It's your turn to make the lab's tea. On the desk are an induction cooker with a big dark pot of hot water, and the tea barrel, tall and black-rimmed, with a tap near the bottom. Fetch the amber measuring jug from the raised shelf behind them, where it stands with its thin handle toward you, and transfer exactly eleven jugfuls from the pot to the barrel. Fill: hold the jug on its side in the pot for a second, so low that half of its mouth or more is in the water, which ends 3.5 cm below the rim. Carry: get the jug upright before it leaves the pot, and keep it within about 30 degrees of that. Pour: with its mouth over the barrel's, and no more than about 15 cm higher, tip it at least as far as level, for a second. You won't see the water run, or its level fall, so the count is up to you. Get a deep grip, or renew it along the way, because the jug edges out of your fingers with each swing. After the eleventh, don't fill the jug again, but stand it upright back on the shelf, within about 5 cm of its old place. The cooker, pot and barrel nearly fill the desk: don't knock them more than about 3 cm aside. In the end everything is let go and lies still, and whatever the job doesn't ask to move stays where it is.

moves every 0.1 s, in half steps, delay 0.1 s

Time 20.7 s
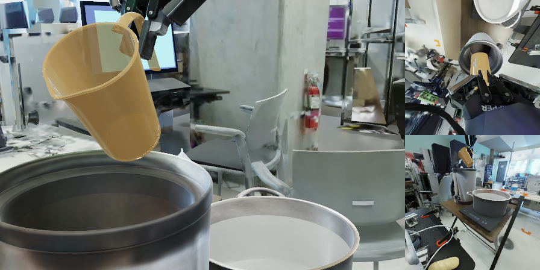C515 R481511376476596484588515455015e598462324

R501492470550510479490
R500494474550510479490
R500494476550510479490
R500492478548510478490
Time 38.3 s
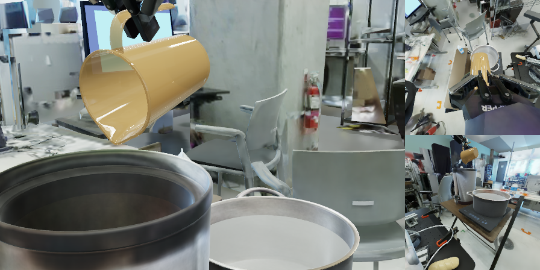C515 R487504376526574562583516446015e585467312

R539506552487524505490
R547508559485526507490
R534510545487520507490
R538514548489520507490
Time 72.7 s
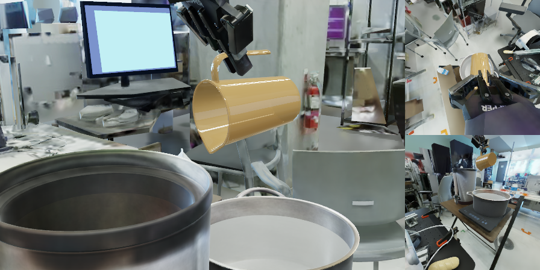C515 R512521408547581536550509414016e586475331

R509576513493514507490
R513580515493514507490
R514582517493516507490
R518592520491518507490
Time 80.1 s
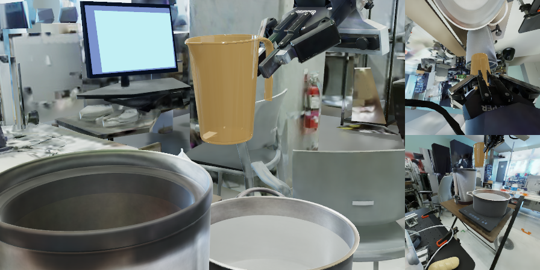C515 R515515406437559450564503423016e641473353

R443452483506460505490
R442470475510466501490
R442478471514470497490
R441480462518472496490
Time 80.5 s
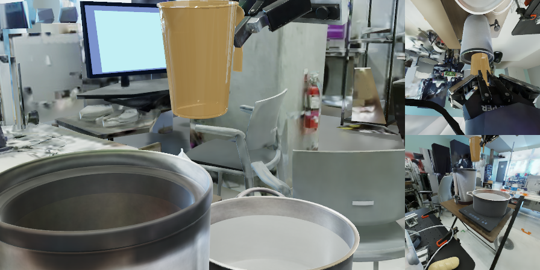C515 R505509399446561442577506436016e629478357

R456484476514478495490
R456496472519482494490
R457508468521484494490
R452516459525484492490
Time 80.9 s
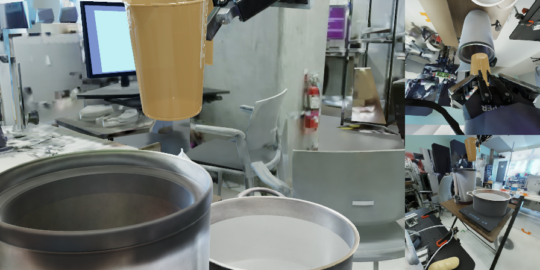C515 R496507392454567442583509445016e620479357

R464514473521488494490
R463520470527492492490
R463526470535494489490
R463530468537496487490
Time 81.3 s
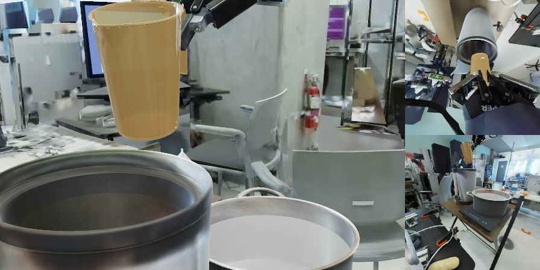C515 R489510384459573445586511451016e615478354

R471520469546498482490
R482508474554504479490
R492496483559508475490
R499488486563510474490
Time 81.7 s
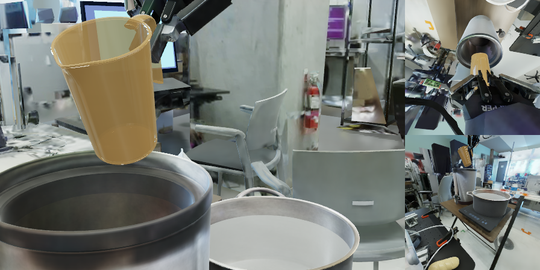C515 R483512376466585460588513454016e611472347

R503488490563510474490
R503488494563510474490
R502490498561510473490
R502490500561510473490
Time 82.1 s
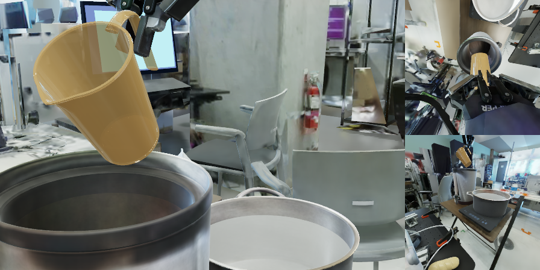C515 R481510371477596486588515454016e607465337

R502488500559510473490
R506488499557510471490
R508484501557512471490
R508480503553512473490
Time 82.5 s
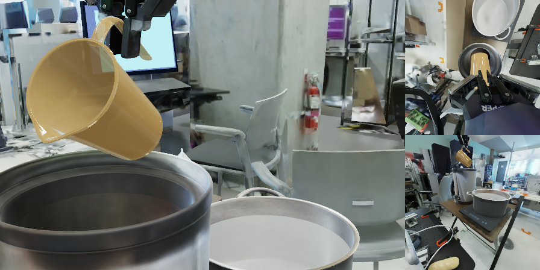C515 R480511368490598514588516455016e601463329

R507478509540508482490
R507476511540508482490
R509476515542510478490
R509476513549512474490
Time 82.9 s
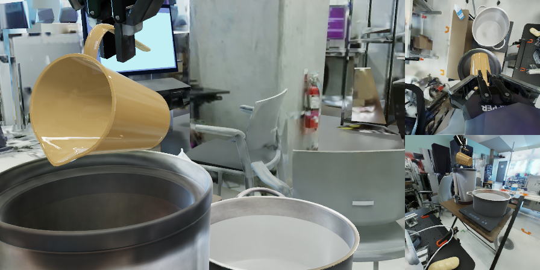C515 R480510367501594535588516455016e596463323

R501480506551510475490
R498484504551510475490
R497490508551512475490
R497490514536510483490
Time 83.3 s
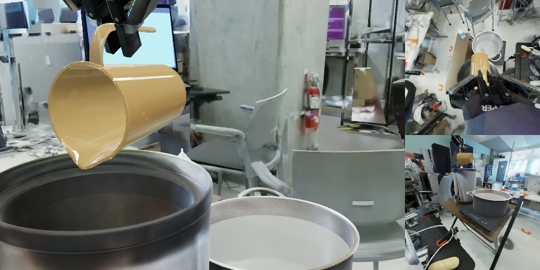C515 R481509365515580558588515456016e590465318

R495492516519508490490
R496488518509506495490
R500484522504504498490
R500484518
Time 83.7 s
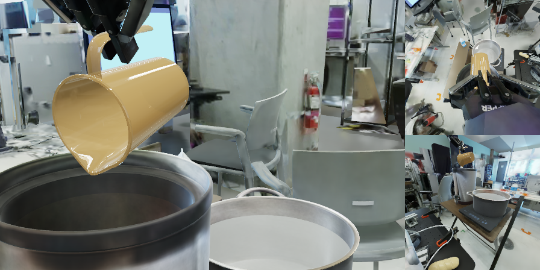C515 R480510365519575563588516455016e586467316

R501484514
R499488510
R498494504
hold
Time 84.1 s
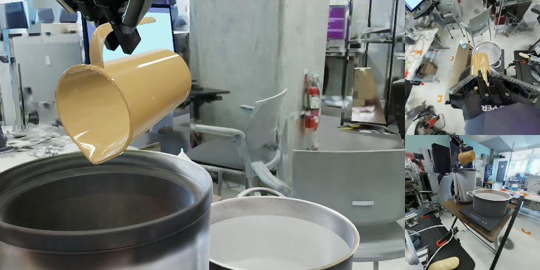C515 R481508367520574564587517454016e585468316

hold
hold
hold
hold
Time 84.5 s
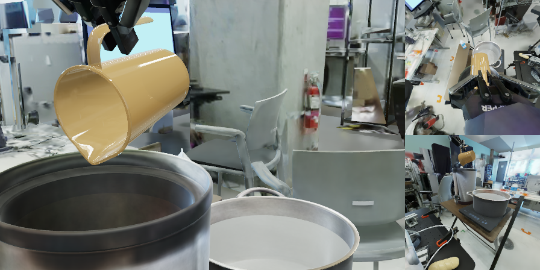C515 R480508367520574564588516455016e585468316

hold
hold
hold
R520492524498510500490
R536486547496520502490
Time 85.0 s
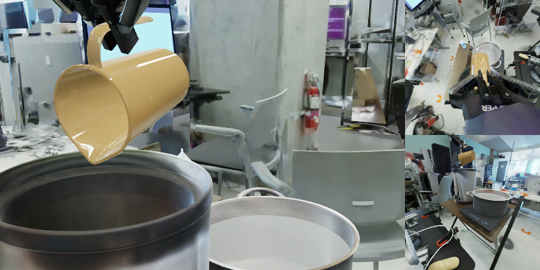C515 R481507367520574564588515454016e585468316

R548482567494528503490
R535490551491522505490
R538500550489522505490
R543506552487524505490
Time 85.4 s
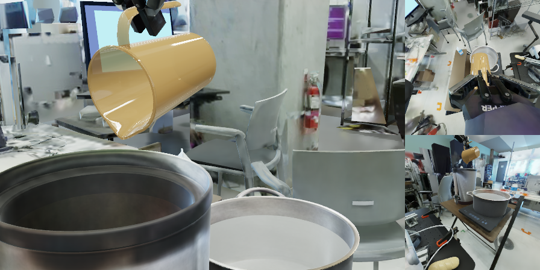C515 R487504377527574561582516444016e585469318

R551508559487528507490
R538508544489522507490
R540514546489522507490
R544518548489522507490
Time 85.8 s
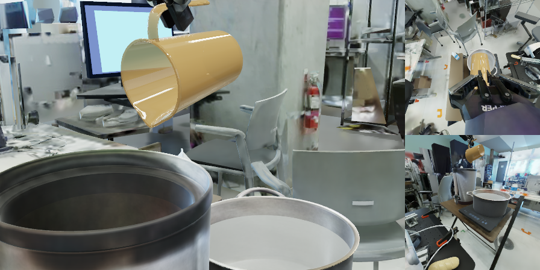C515 R495503387533576556575514436016e585470321

R551522555489524507490
R538520542491520507490
R540524542491522509490
R542530544491526509490
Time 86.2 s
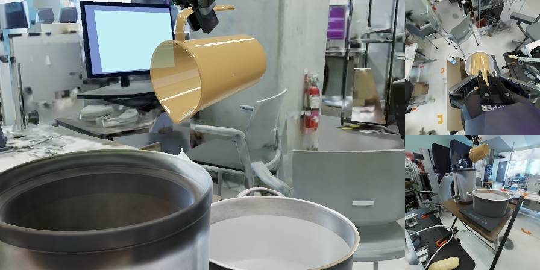C515 R502505396538578551569513429016e587470325

R549536553491528509490
R537532540491524507490
R529550533491524507490
R522568524491526509490
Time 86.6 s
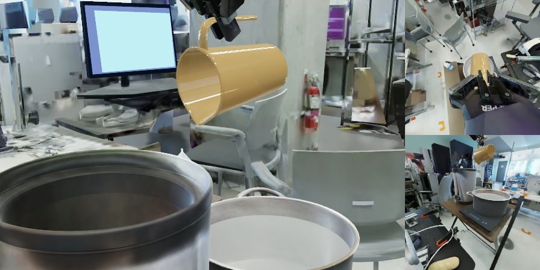C515 R509509404542579545562511422016e587472328

R520586522489528509490
R515568515491522509490
R513574515493520507490
R509580513493520509490
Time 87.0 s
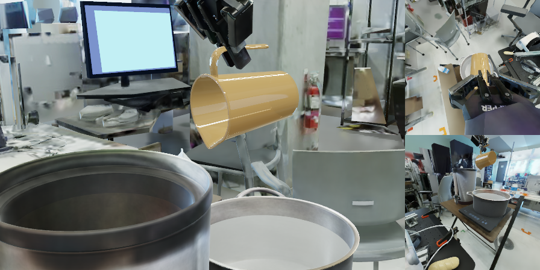C515 R512519407546581537553508416016e587475332

R509592515493522509490
R507576511495518510490
R511580515495518508490
R515582515495520508490
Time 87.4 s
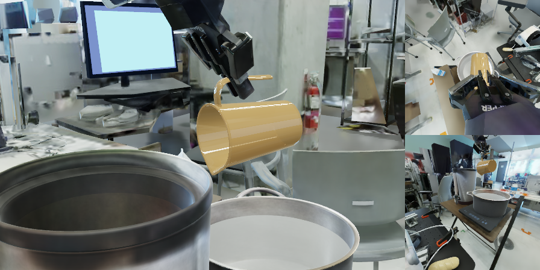C515 R514529410548582532547506412016e586478335

R518592518495522510490
R513574513495518510490
R520574520495520510490
R526574524495524510490
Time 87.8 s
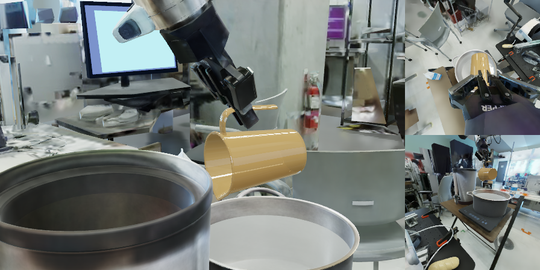C515 R516540414550583526540505409016e586481339

R531580531493528509490
R524564524495522508490
R522570524495522510490
R518574524495524512490
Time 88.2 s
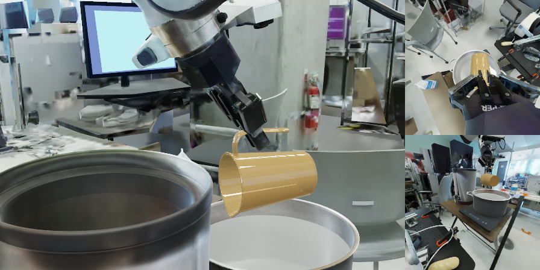C515 R522549419552583520532503405016e587484342

R520582528493528511490
R514566521495524510490
R508572519495522510490
R501580514495522512490
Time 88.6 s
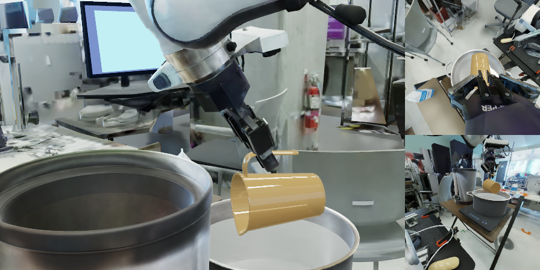C515 R526559423553584513524501403016e587488346

R499588512495522512490
R497574510495520512490
R497568508497518510490
R493558505497516510490
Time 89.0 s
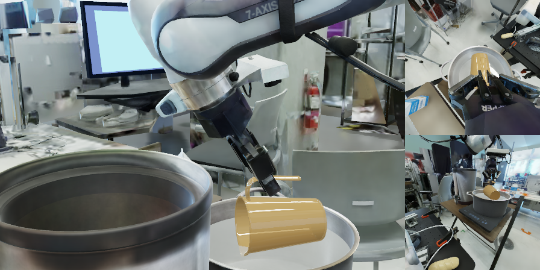C515 R527570425553585509518499402016e586493349

R492552501499514510490
R492546501499514510490
R494540501499512510490
R494534499497512510490
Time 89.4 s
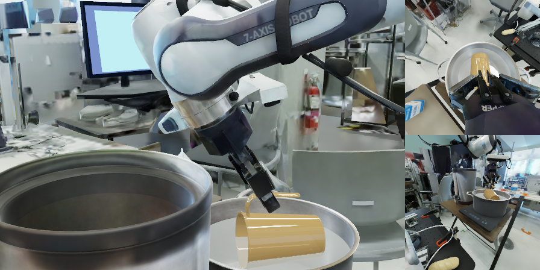C515 R527576426552585507516499401016e585496350

R494530499497512510490
R494528499499512510490
R494528499499512510490
R494530499499512508490
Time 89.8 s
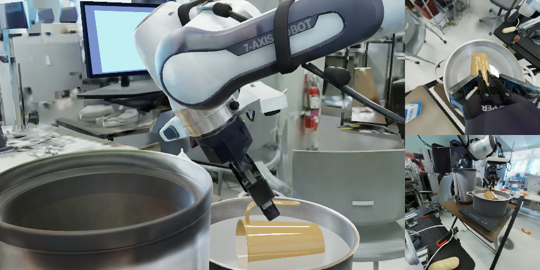C515 R527579426552585506515499401016e585498351

R496524498499512508490
R494518497499510508490
R492512497499510508490
R492510497499510508490
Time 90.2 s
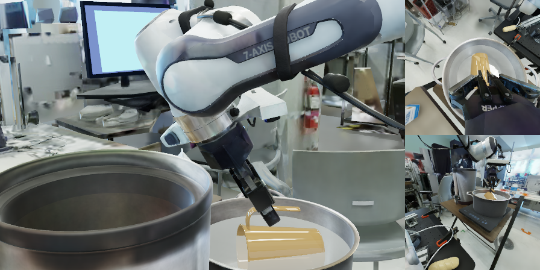C515 R527581426552585506514498401016e585498351

R492510497499510508490
R492510497499510508490
R496508500499508508490
R498506500499504506490
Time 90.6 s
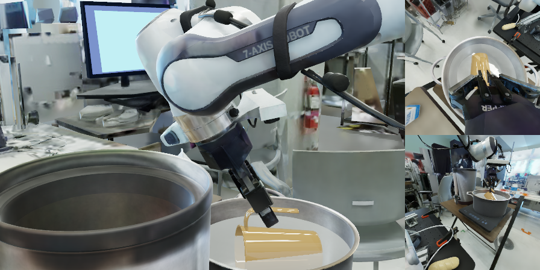C515 R527582426550586504511499401016e585499351

hold
hold
R501500494
R501500494
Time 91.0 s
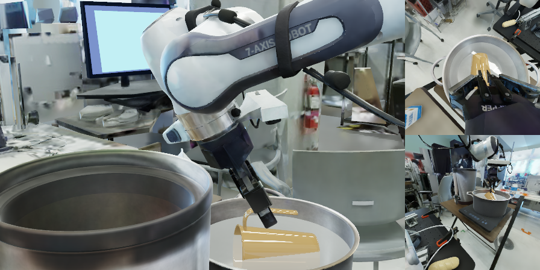C515 R526582426549587504510499400016e586499352

R503500494
R502498496
R502498498
R504496498
R504494500
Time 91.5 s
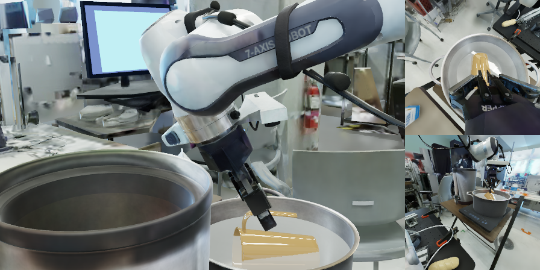C515 R526583426549587503510498401016e586498352

R504494500
R504494500
R502494500
hold
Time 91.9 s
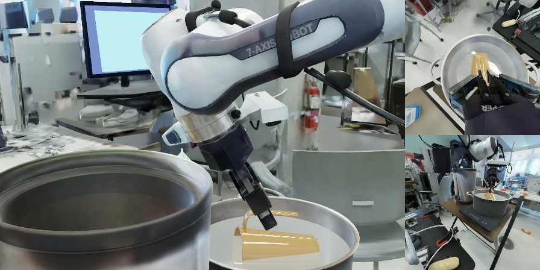C515 R526583426549587503510498401016e586498352

hold
hold
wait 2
R508494503499500516490
R514486503497500532490
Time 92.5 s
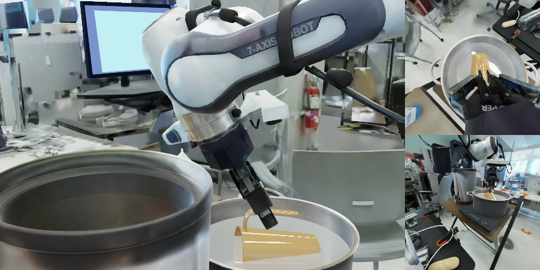C515 R526583426547588504511499401016e589495352

R526478498494500546490
R539470494493500552490
R543470486493498554490
R544476480493496552490
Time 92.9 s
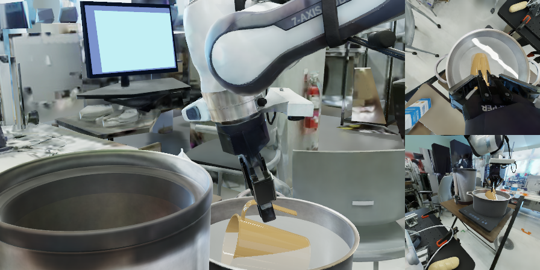C515 R527580429522598502509500400016e602484353

R542484476493494552490
R536488477493492552490
R532492483495492554490
R529492487495492554490
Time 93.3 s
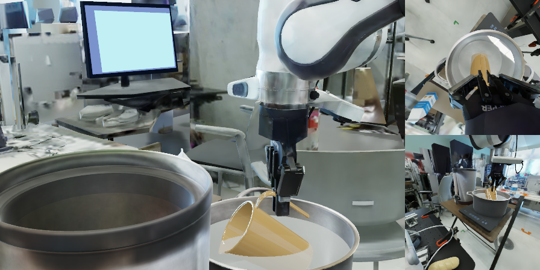C515 R532579427494600498509499400016e618473350

R525494492495492554490
R522494496497492556490
R516496499499492556490
R512496503499494558490
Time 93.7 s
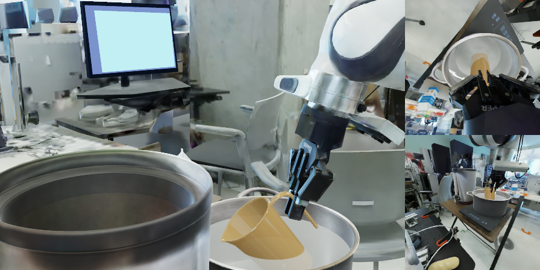C515 R536580425467594495510498401016e630469349

R502482500499494558490
R490468499498494560490
R474428494498494564490
R463396491498494566490
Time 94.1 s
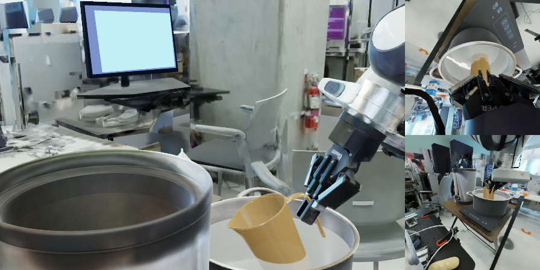C515 R539578421445583492511498401016e644469348

R455364488499492558490
R451344487499488550490
R445334491500476542490
R445328491499462536490
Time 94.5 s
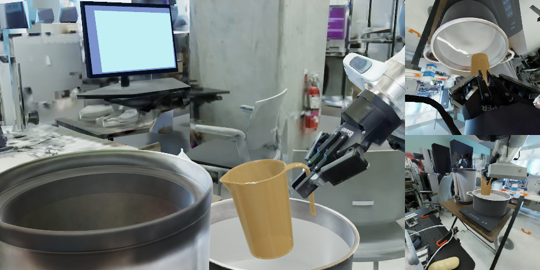C515 R533561415429569487516498401016e654470347

R444328499497452530490
R458364516500462526490
R460366522500460524490
R452364516500454522490
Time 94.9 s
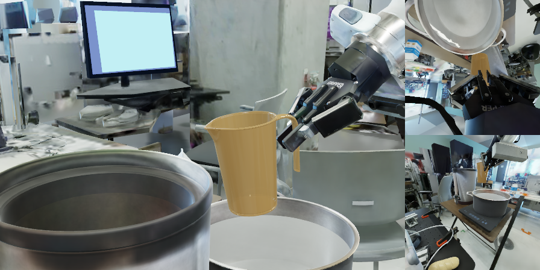C515 R527543411428564472534497406016e654470347

R443346511500446520490
R437338512502444518490
R437340512504442518490
R437372508505448516490
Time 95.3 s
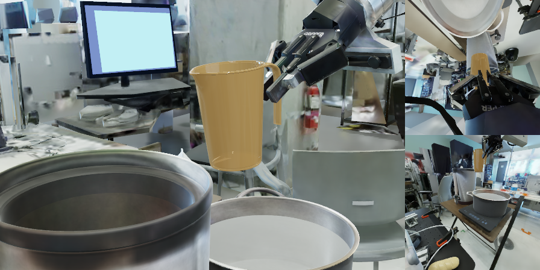C515 R518522405436561453558499419016e646473352

R436404502505452514490
R444436503503460512490
R444456497507466509490
R445468491511470507490
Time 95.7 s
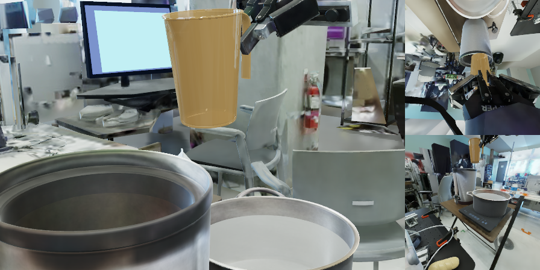C515 R507510399447563443575503433016e633477357

R441472485516472503490
R458476496512478505490
R459488492514480503490
R459500488518484502490
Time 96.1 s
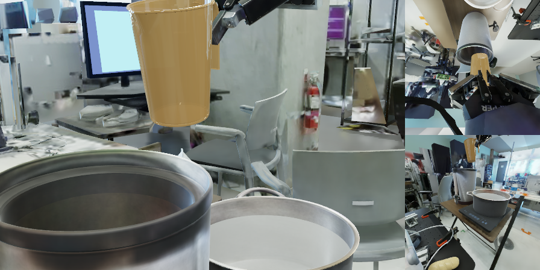C515 R498508391454568442582506443016e623479358

R452508479522482500490
R465506491518486502490
R463512489524490500490
R461518488530492497490
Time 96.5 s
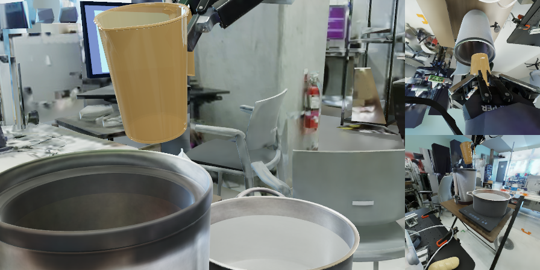C515 R491510383461573444586508450016e617478356

R461524486535494495490
R467514487543498490490
R477500492549502486490
R486488499554506483490
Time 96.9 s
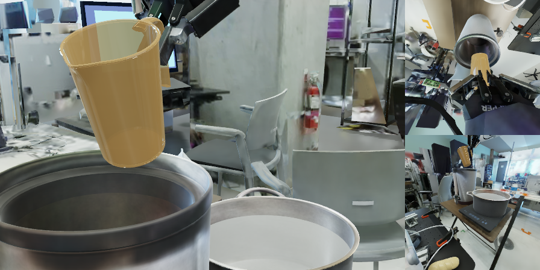C515 R485513376466583457588512454016e613474350

R492480501556510479490
R493478505556512479490
R493476505556512479490
R493478507556512479490
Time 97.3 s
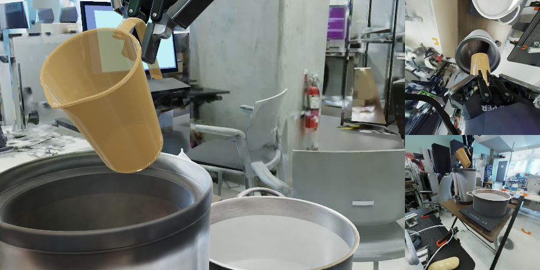C515 R483511371476595482588514455016e609467340

R493478509554512479490
R493478509552512477490
R495478510552512477490
R497476508551512475490
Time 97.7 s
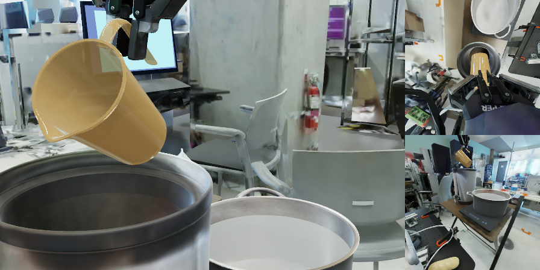C515 R481511368488599510588516456016e604463330

R497474510546512476490
R497474514534510483490
R497474516532510485490
R498476518536510481490
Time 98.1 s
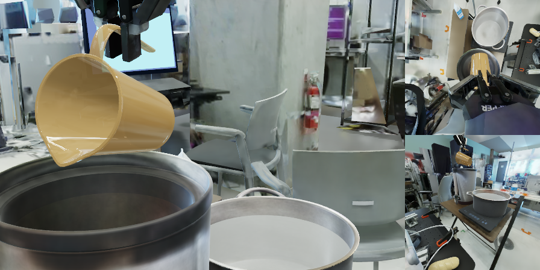C515 R480510366499595533588516456016e598462324

R497478516542512478490
R493482507544512478490
R489490505544512478490
R489496509542514476490
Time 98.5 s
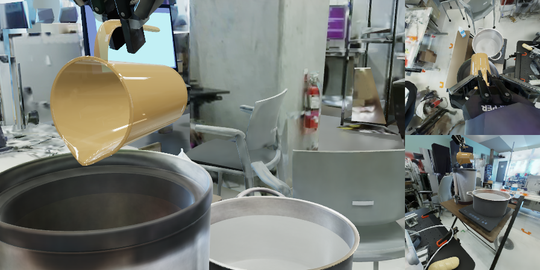C515 R482507365511583555589517457016e592464319

R489500515528512482490
R486502517513510491490
R488502519502508498490
R492496521498508500490
